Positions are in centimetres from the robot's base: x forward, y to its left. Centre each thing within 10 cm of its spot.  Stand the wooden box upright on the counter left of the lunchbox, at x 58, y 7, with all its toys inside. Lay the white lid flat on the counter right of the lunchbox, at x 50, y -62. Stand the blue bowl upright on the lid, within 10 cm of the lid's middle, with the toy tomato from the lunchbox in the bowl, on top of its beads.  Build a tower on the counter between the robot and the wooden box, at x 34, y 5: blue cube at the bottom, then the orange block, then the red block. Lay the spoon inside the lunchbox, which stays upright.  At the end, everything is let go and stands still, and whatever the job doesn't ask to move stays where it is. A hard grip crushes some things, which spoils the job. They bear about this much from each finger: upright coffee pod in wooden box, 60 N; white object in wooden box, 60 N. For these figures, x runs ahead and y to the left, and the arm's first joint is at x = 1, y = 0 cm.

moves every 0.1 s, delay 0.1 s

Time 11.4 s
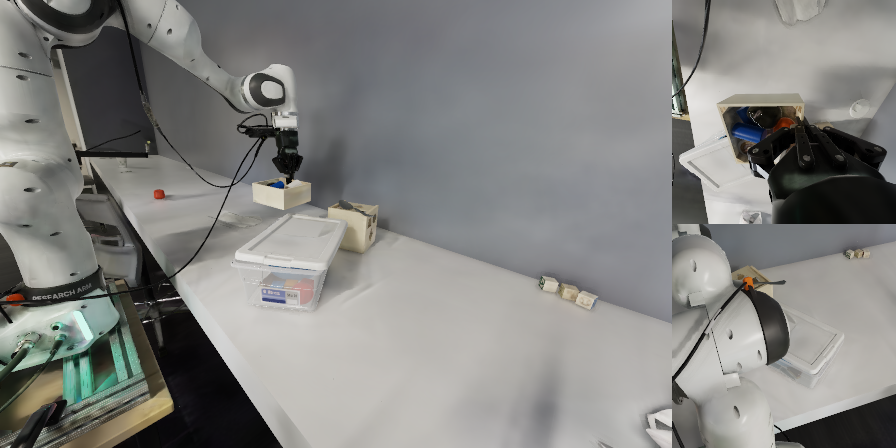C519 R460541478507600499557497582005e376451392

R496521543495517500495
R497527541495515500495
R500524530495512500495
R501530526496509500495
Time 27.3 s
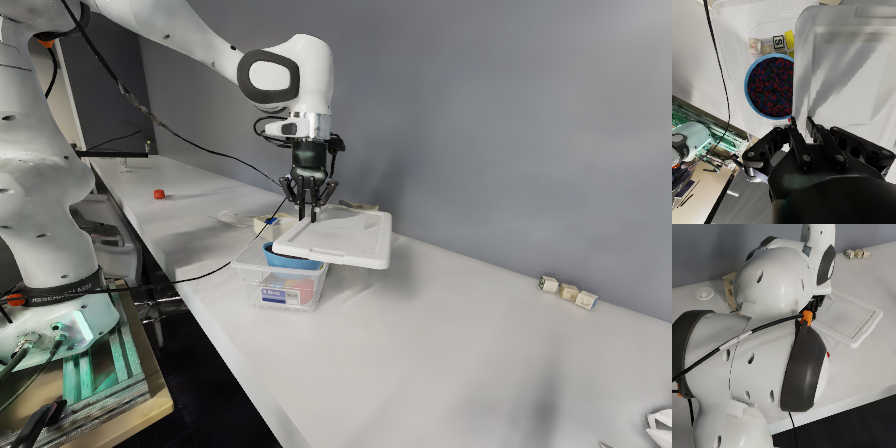C519 R487547393498600500597502478024e373449375

R544495469
R537495474
R539496473
R541496472500501499490
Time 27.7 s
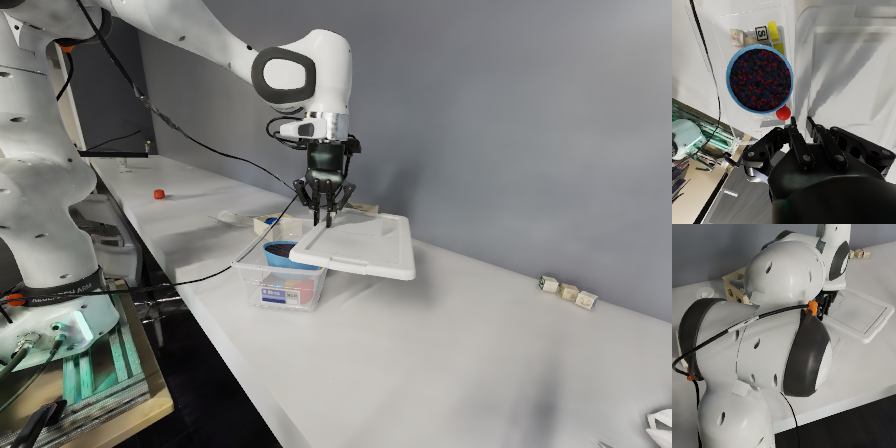C519 R496547386499600500597501477024e380451377

R545495468
R538495473
R540496471499501498490
R541496471
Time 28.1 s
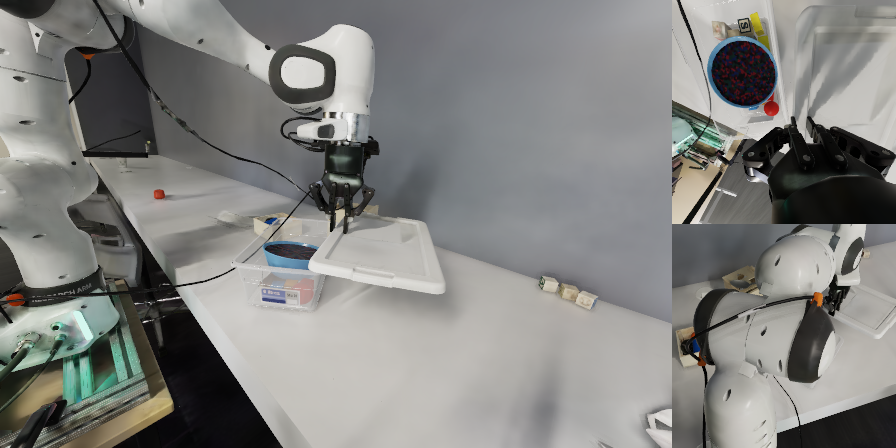C519 R505548379499600500597502476024e389453378

R545495468499501498490
R537495473
R539496471
R541497469500501499490
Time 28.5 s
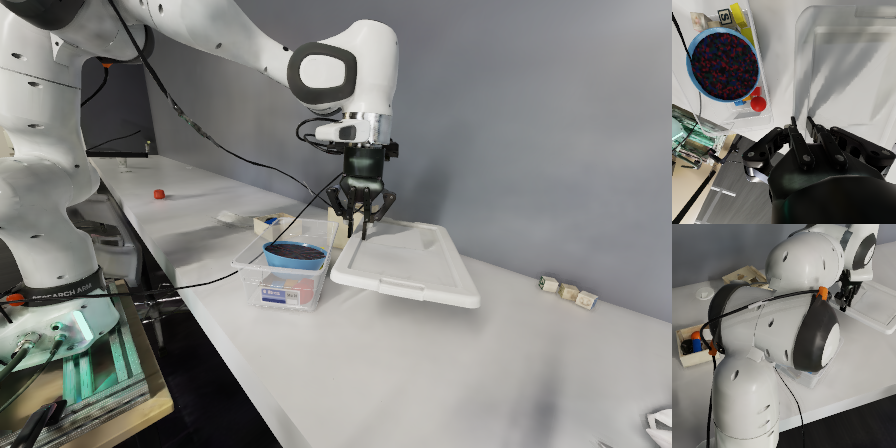C519 R514548372499600500597501475024e397457378

R546497466
R539497470
R537508472
R535518474499501498490
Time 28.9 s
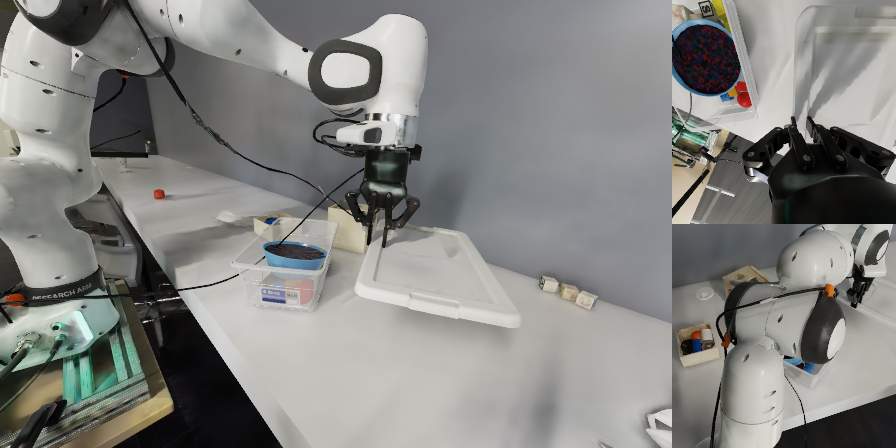C519 R523549365499600501597502474024e405463378

R536525473
R529533477
R524539481
R519542486499501497490
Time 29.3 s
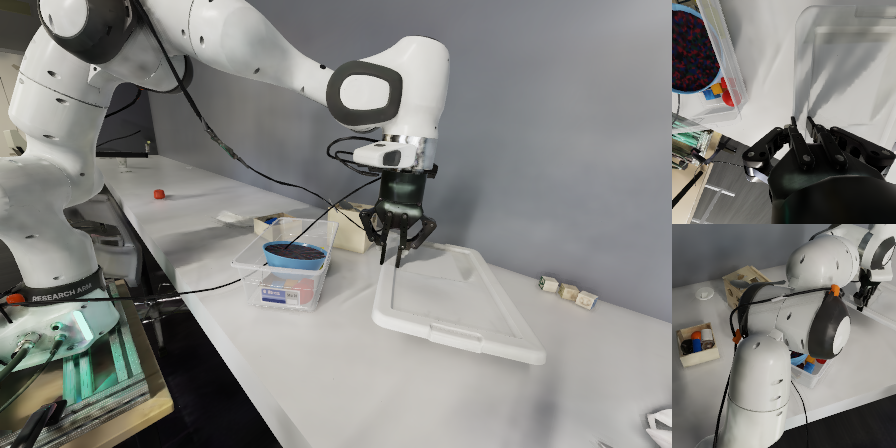C519 R529560360496600501596504473024e414470377

R516530489499501496490
R514530490499500495490
R513532491500500495490
R511536492500500495490
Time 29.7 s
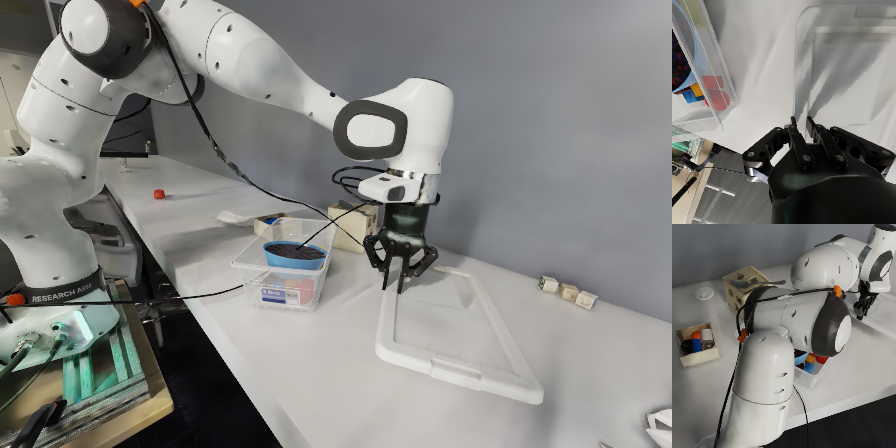C519 R531570359496600500596504473024e418474377

R508531492500500495490
R507529492500500495490
R507523493500500495490
R507519494500500495490
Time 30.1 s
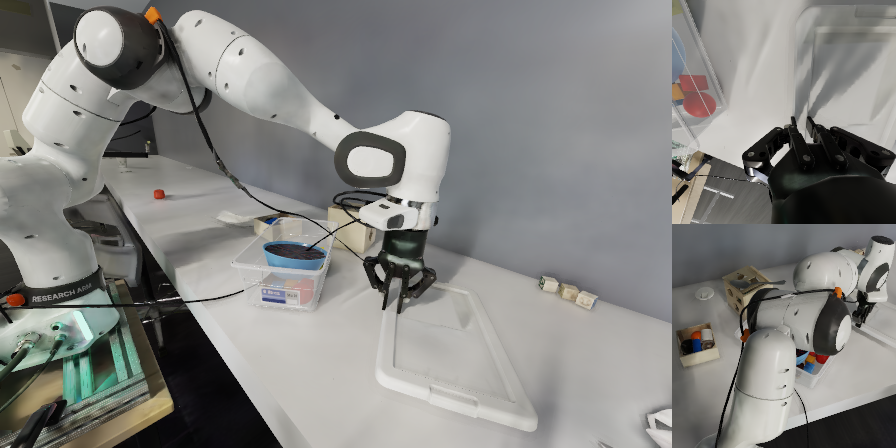C519 R531581359495600499596504473024e421477378

R506516494500500495490
R506513494501500495490
R506510494501500495490
R506508493501500495490
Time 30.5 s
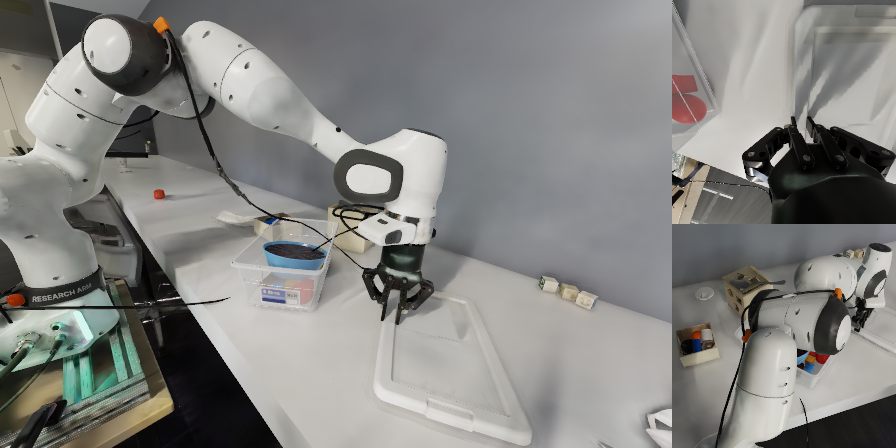C519 R531587359495600499596504473024e423479378

R507507493500500495490
R506507493500500495490
R505508494500500496490
R504507494501500496490
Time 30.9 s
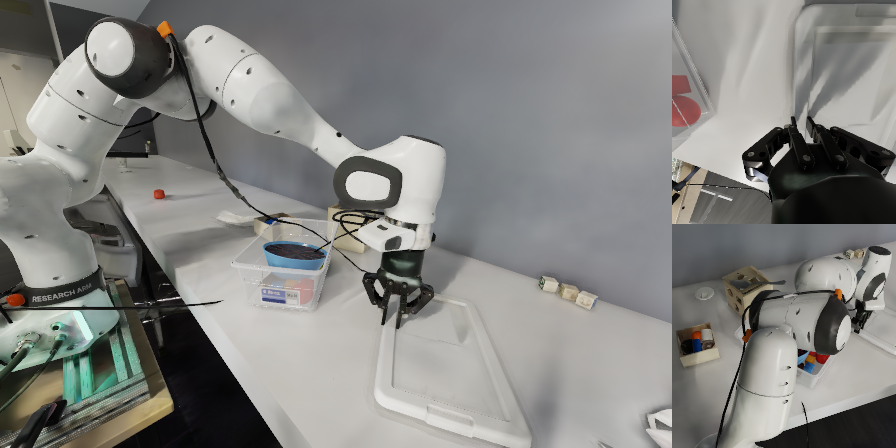C519 R532589359496600499596503473024e423480378

R504505494501500496490
R504504494501500496490
R503503494501500496490
R503503494501500496490
R503503494501500496514
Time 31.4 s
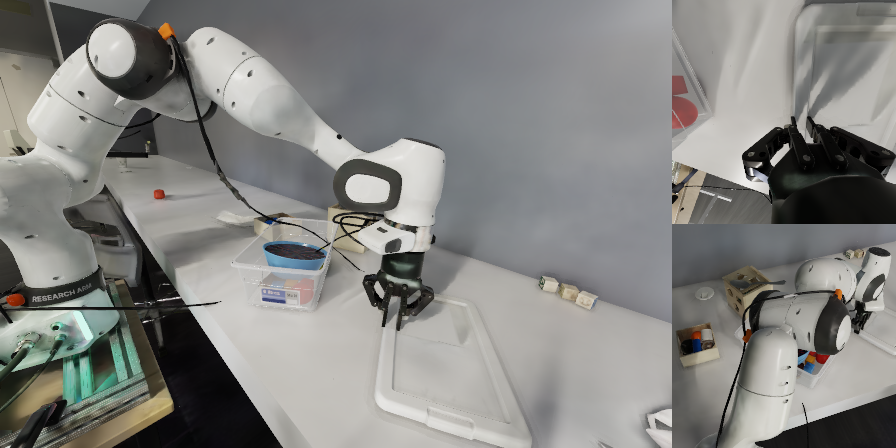C519 R532590359497600499596503473024e424481378

R502501494500500497514
R500500500500500500514
R500500500500500500507
hold
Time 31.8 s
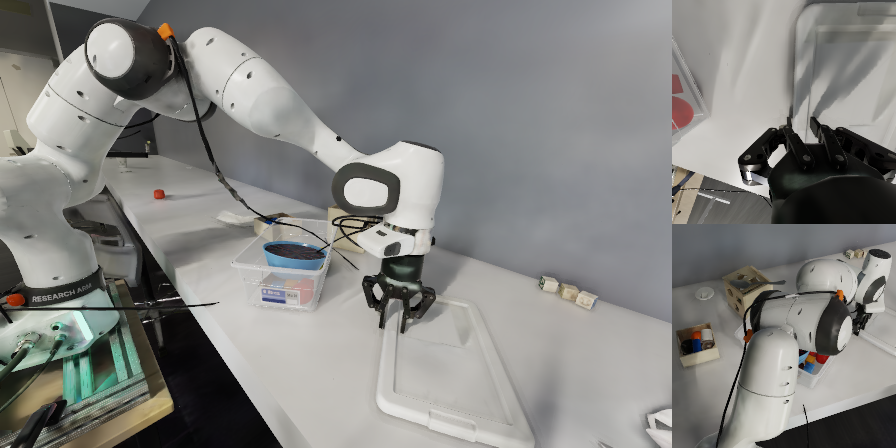C519 R533591358498600500596502473038e423481378

hold
R501476500
R501454500500498500500
R500431500501491498500
R498415499501484497500
R492412498501479496500
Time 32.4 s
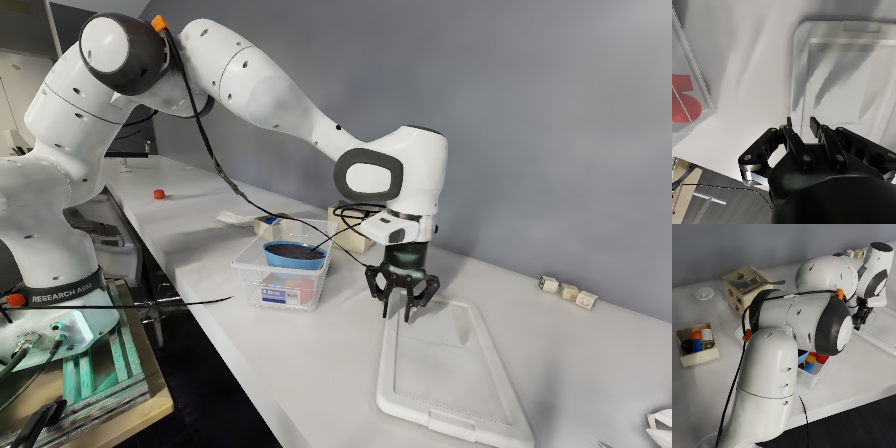C519 R534582360500600501597500478038e421478377

R486416498500477496500
R473435502500477497500
R460454507499477497500
R458473509499481498500
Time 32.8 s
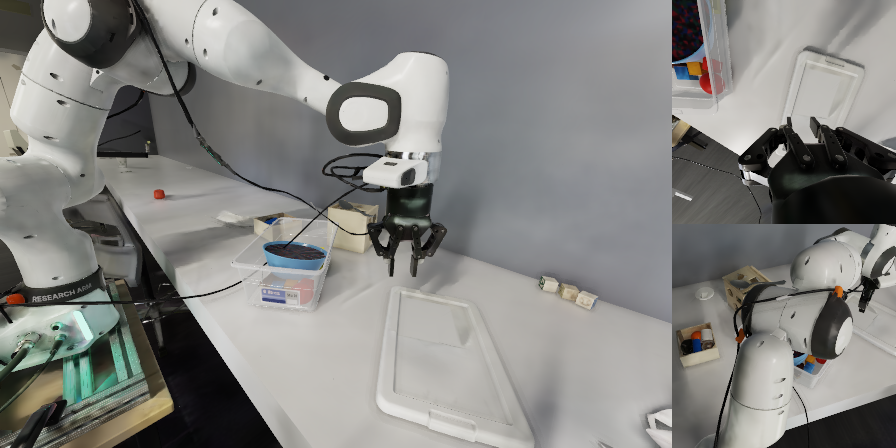C519 R533559361506600504600494500038e413469376

R451486512499483498500
R450494513499484497500
R446497515499483496500
R457497510499488496500
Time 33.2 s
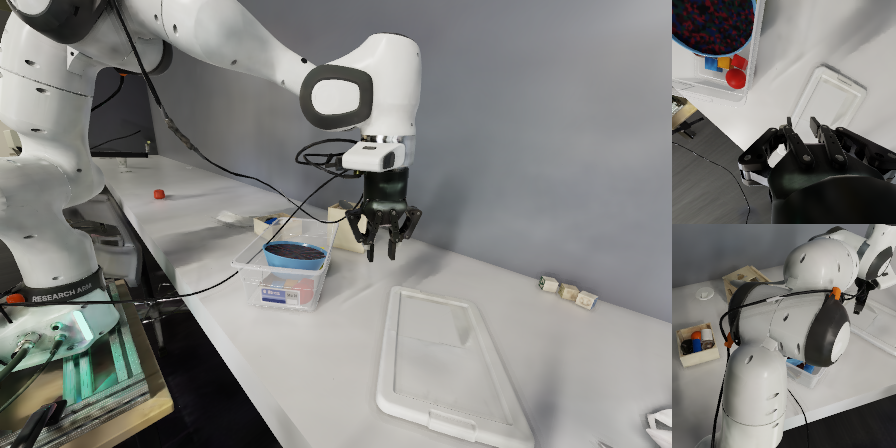C519 R521556365506600507598493519038e402460375

R455496511499488496500
R453495512498487495500
R449496514498485494500
R458495511498488495500
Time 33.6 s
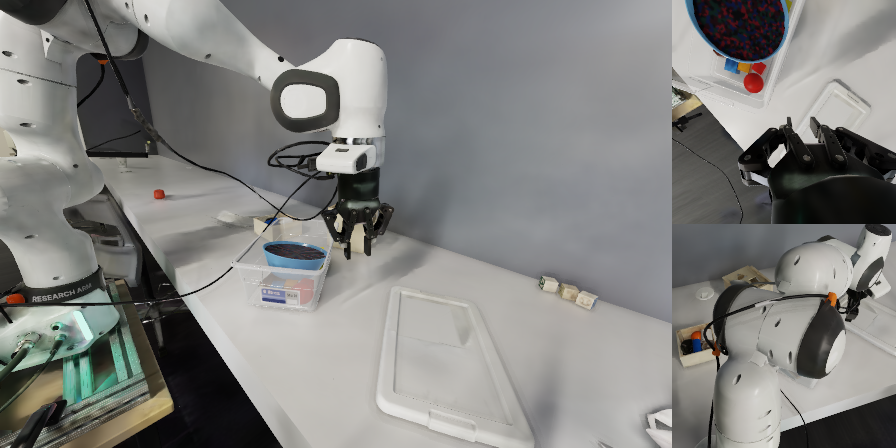C519 R512556369507599509595491530038e393455375

R456495511499488495488
R455495511499487495488
R451496513499485494491
R461495510499488495500
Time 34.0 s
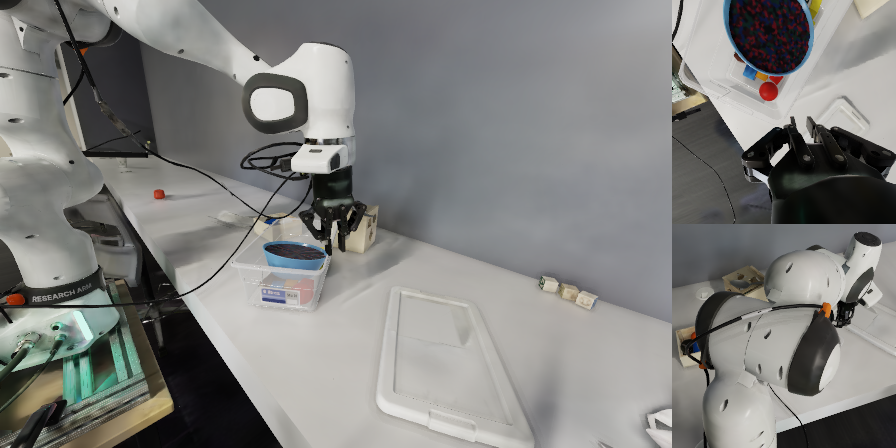C519 R501557374508599511590488541026e383451374

R459494511499488494500
R457494512499487494500
R453496514499485494500
R462495510499488494500
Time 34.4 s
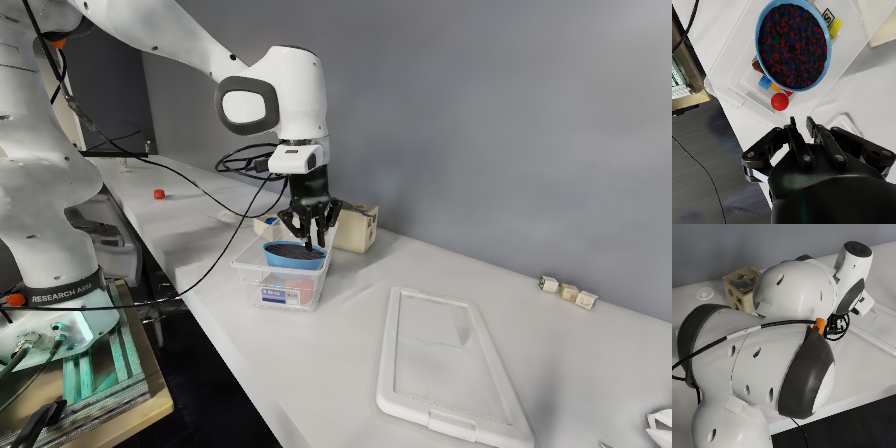C519 R490557378510599513584485552026e372449373

R461495511499488494500
R459495512499487494500
R456496513499486494500
R464495510499488494500
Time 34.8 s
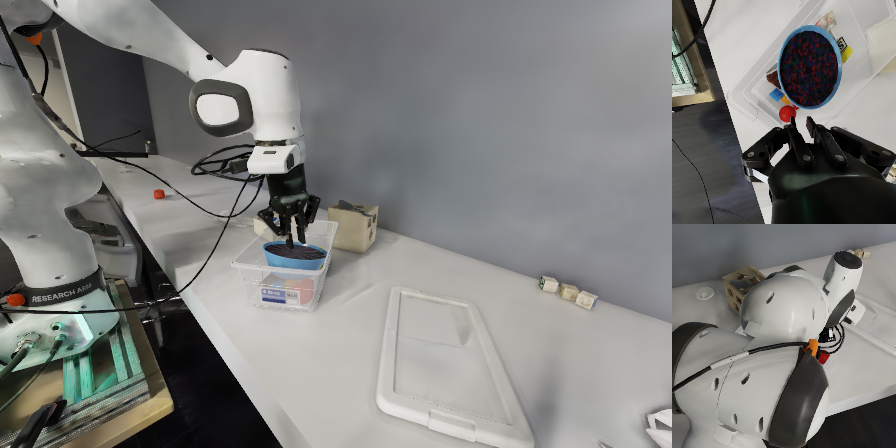C519 R478558383510598516575482564026e361447371

R467495509499489494500
R472494507499491494500
R475495506499492494500
R478495505499493495500
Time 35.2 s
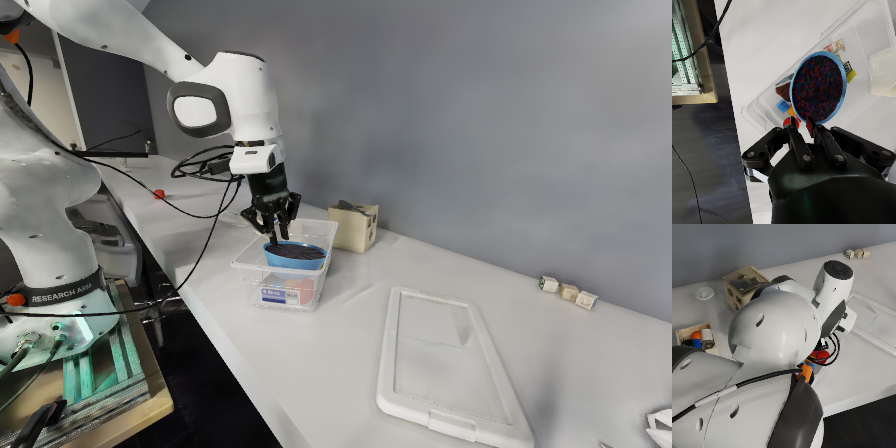C519 R470558386511598517569480570026e353448369

R482495504499493495500
R485495503499494496500
R488495502499495496500
R490496502499496496500
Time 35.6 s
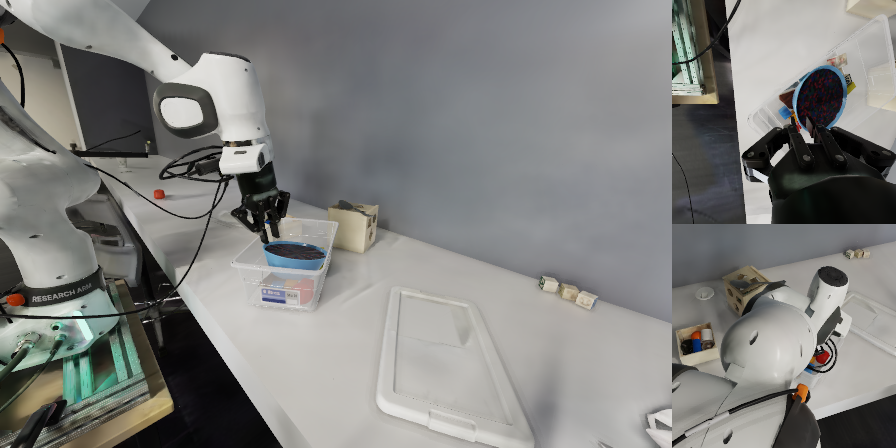C519 R465558388512598519564478574026e347448368

R490496501499496496500
R490496502499496496500
R493495501499497496500
R496495500499498496500
